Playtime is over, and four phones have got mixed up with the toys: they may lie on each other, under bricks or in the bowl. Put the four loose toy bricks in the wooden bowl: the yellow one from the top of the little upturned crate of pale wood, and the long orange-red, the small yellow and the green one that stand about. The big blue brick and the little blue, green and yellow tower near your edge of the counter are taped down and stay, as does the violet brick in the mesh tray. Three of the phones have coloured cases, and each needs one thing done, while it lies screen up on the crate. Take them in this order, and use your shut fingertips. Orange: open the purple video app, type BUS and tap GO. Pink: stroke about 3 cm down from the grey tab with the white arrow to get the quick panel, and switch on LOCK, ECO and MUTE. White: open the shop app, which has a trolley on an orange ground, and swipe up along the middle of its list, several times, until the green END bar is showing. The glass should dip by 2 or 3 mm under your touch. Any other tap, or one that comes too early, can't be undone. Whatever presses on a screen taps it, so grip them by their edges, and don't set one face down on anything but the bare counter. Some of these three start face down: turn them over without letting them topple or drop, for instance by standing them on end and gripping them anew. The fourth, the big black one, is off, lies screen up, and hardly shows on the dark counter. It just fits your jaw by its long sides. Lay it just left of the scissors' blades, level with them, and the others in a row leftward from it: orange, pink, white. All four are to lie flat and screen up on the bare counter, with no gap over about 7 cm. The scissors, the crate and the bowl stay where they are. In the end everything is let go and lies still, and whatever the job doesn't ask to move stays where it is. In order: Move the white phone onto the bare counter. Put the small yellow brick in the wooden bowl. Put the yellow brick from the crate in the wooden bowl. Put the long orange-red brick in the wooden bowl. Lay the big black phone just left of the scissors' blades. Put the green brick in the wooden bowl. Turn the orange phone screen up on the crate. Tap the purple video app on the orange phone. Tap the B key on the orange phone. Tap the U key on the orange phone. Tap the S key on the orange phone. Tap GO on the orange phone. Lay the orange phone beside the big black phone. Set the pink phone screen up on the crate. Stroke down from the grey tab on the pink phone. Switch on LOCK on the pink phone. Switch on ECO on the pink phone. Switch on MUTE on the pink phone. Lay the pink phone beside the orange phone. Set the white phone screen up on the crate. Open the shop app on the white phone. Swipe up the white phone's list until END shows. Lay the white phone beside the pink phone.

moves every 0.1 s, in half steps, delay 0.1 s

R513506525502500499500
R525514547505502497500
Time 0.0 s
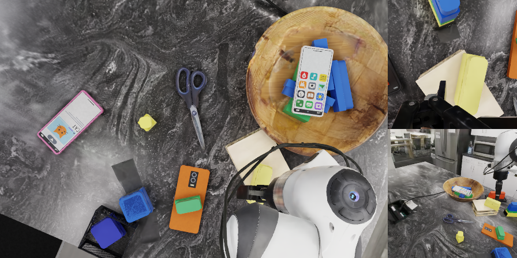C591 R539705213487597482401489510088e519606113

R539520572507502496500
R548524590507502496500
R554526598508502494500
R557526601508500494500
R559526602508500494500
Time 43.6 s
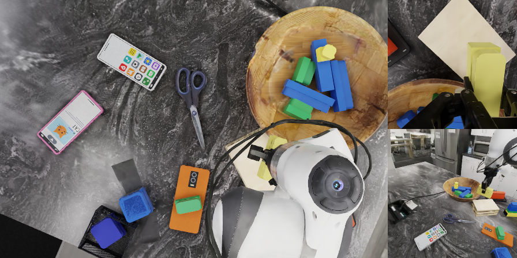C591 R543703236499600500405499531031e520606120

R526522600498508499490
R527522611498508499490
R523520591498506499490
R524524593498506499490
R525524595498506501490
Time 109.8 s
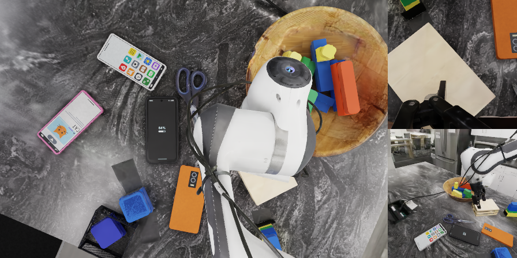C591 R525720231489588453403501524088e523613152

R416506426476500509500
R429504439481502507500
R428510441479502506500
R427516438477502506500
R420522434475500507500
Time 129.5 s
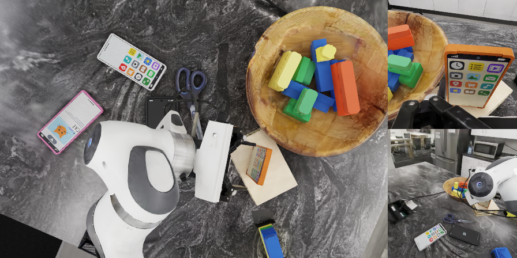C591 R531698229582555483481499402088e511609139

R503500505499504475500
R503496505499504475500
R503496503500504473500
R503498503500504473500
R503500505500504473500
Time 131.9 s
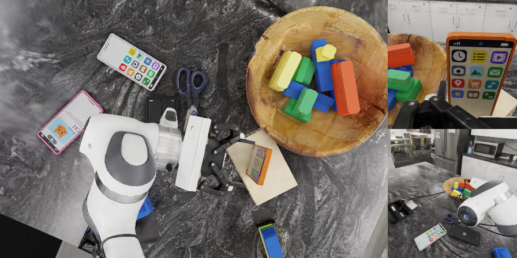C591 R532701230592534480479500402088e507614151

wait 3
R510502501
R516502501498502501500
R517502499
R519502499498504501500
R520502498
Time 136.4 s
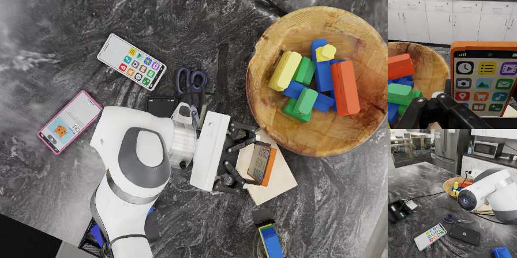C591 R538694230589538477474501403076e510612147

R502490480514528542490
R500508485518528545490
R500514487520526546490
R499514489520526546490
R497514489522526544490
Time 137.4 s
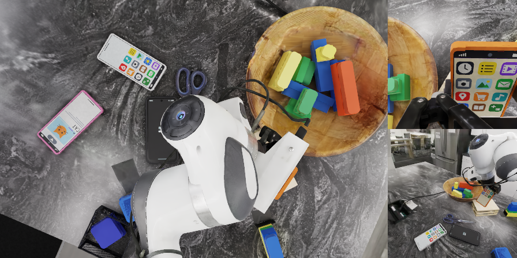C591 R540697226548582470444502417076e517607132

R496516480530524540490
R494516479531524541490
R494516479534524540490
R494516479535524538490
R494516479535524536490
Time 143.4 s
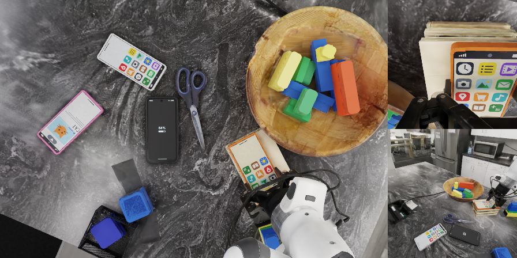C591 R541727220484594529412499453076e526608102

R502502501500500500512
R502502501500500500506
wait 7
R501490502
R501478502
R502460501500500500460
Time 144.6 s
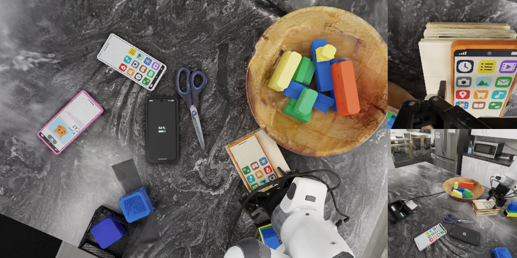C591 R541727220484594529412499453088e526608102

R501444498498500499460
R498446480485500493460
R498454464475502486460
R501472454468502482460
R504488453467504479460
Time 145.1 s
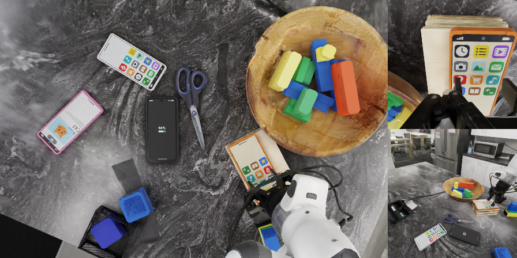C591 R539721220485596524413498451049e525608099

R509496457468504480460
R515500465476506484466
R518500470477506485476
R519502470477506485486
R519504470476506482500
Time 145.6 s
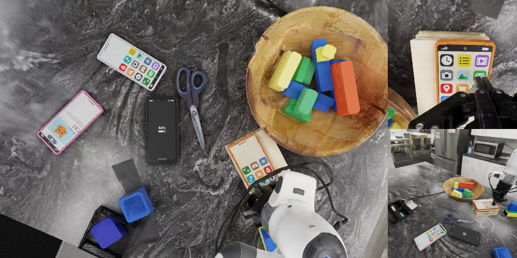C591 R537721214491599511413498451002e522608099

R519504472474504482500
R519502479480504483500
R521498486485506487500
R522496488489506488500
R524496489490506491500
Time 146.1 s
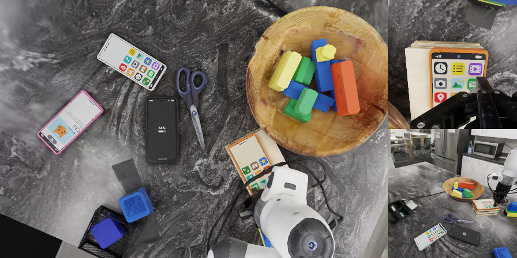C591 R537722212495600503413497450000e520607102

R522494488492506491500
R522494488492506491500
R517496491494504492500
R510496495497502495500
R505500497
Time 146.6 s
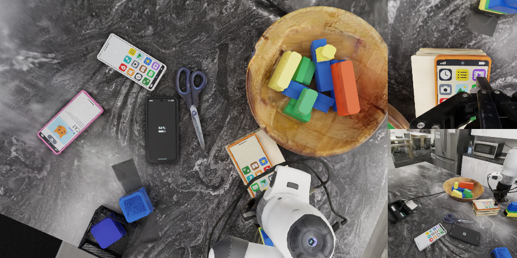C591 R539721210499600500412499452000e520607102

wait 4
R497500495
R497502491500502500500
R497502491
R498502493
R498502493
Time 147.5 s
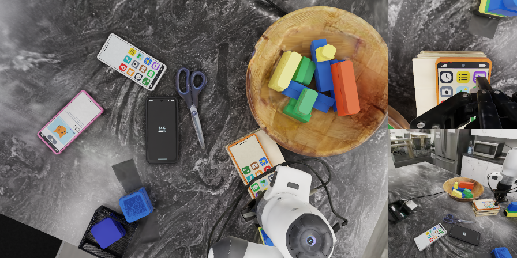C591 R540721210499600499412499453000e519607102

R498500493
R498500493
R498500493
R497500495
R497500495
R497500495
R499498498
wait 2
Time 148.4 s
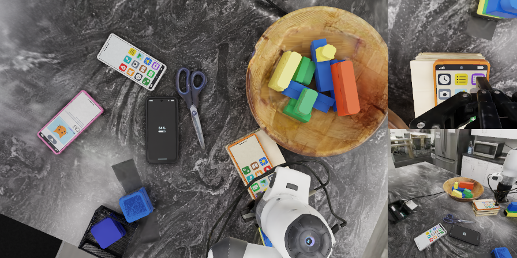C591 R540722209499600498411499453000e519607102

hold
hold
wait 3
R501508502
R501516502
R501522502
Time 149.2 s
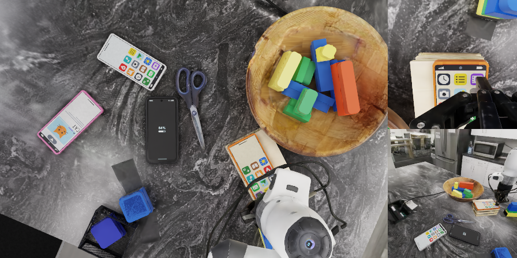C591 R539722209499600499411499453000e519607101

R501528504
R501532504
R502536507
R503534509
R503532509
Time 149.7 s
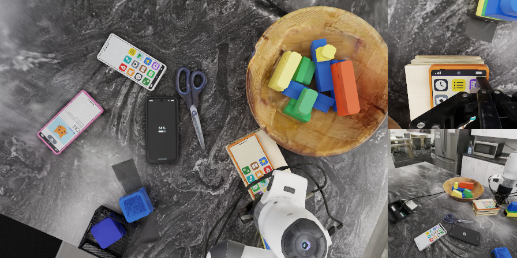C591 R539725208500600500412499453000e519607101

R503526509
R504526507
R504510507
R504492507
R504480507
R504470507
R496468526
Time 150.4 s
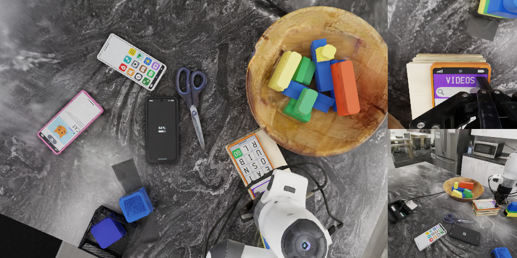C591 R539724209500600501411500453000e519607102

R489468549
R481472569
R477482581
R478494564493500504500
R476502564492500506500
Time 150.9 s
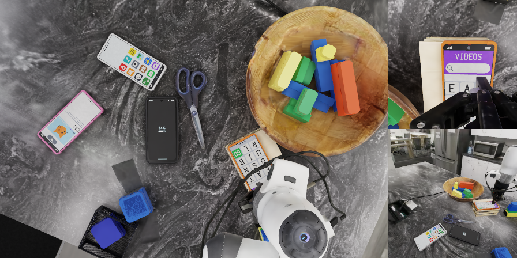C591 R539718217502600503412503453000e519607105

R475504561492500506500
R473502561492502506500
R475502549494502506500
R476502545493502508500
R478504539493502508500
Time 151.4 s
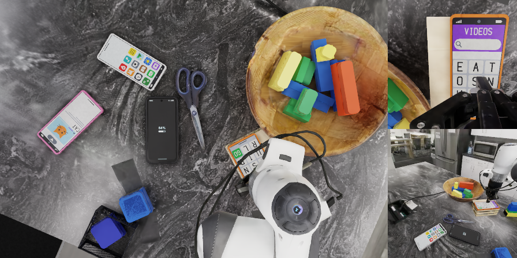C591 R537718225503600502412503453000e520606114

R476502537493500508500
R477504535494500506500
R475504534494500506500
R476504532494502506500
R476504532494502506500
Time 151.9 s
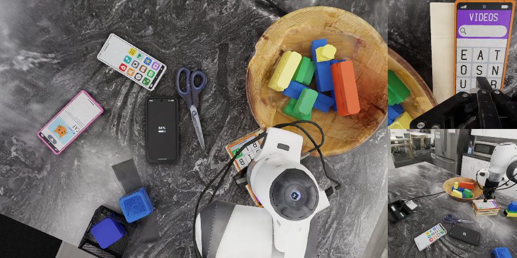C591 R536718229503600502412503453000e520606118

R479504527495502509500
R481504521495502509500
R483504516495502509500
R481504513494500506500
R482504511494500506500
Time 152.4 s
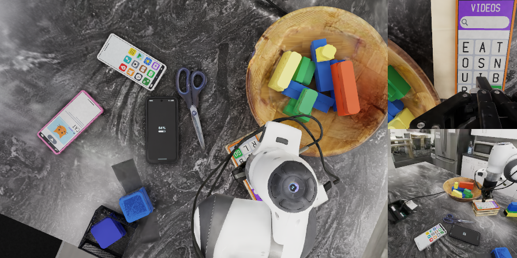C591 R536718232503600501412503453000e520606121

R482504511496500507500
R486504510496500507500
R493504508
R499502504
hold
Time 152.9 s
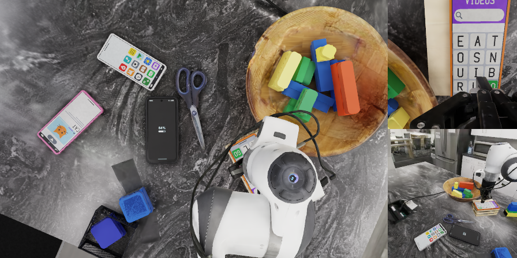C591 R533718233500600499411499454000e520606123

hold
hold
hold
hold
hold
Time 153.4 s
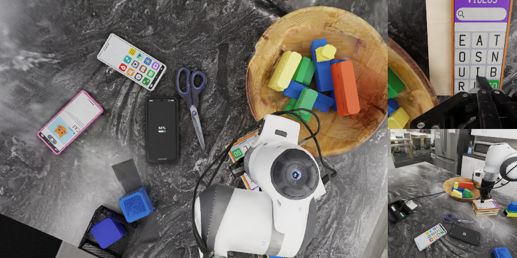C591 R534719233499600499412499453000e521606124

hold
hold
hold
hold
hold
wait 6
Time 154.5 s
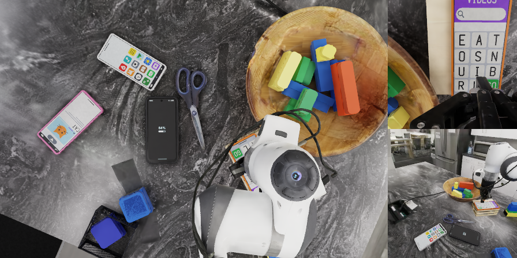C591 R533718233499600499412499453000e521606123

hold
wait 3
R493506496
R488510490
R483512488
R483512488
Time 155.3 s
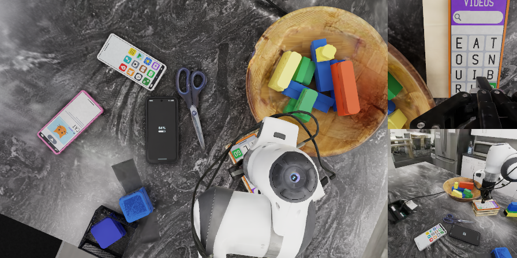C591 R533719232499600498412498453000e521606123

R481510492
R483510495
R483510495
R484510497505504497500
R489508501505504497500
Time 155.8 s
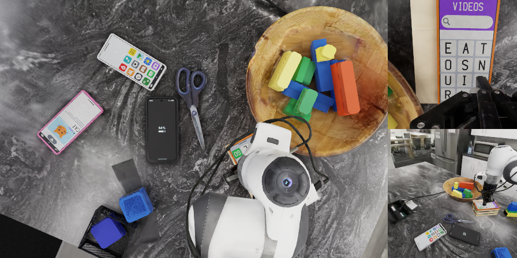C591 R530721229498600497412497452000e520606121

R493504504505504497500
R496502507505504497500
R497502510505504497500
R497502510503504497500
R497502510503504497500
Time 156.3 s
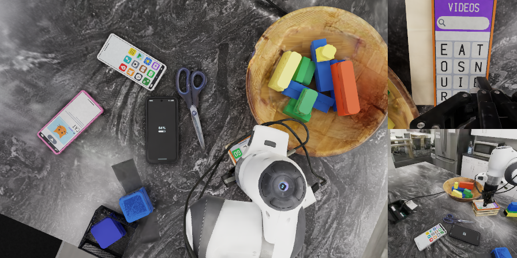C591 R529721228499600498412498452000e520606120

R498502508
R501502504
R503502503
R506502502
R506502500
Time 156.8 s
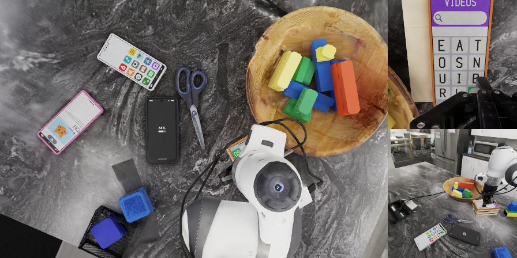C591 R528721229499600499412499453000e520606120

R506502500
R506502500
R506500500
R506500502
hold
hold
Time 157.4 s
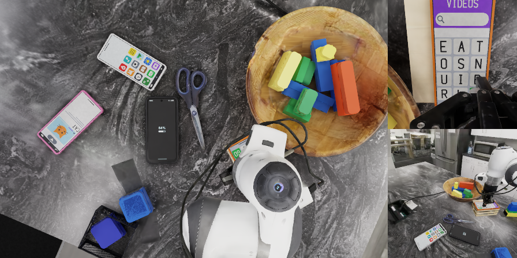C591 R529722229500600499412499453000e520606120

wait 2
R499508502
R499514502
R499522502
R500528500
R500532500
R500534500
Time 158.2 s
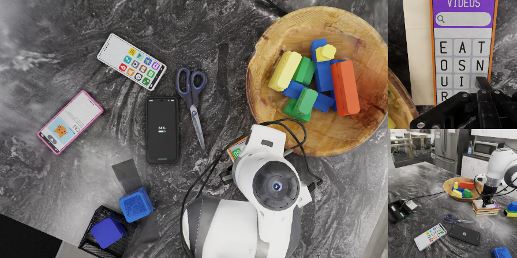C591 R529724229500600499412500453000e520606121

R500532500
R500528500
R500526500
R501526498
R501508498
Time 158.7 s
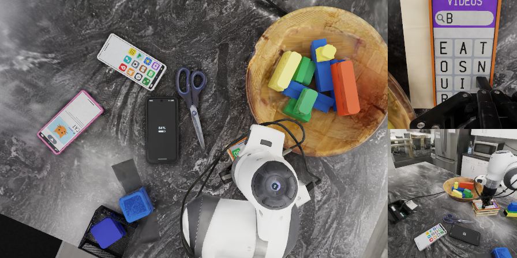C591 R529725229500600500412500453000e520606122

R501492498
R501480498
R499470496
R516470503
R529472509
R536476511
R529484507
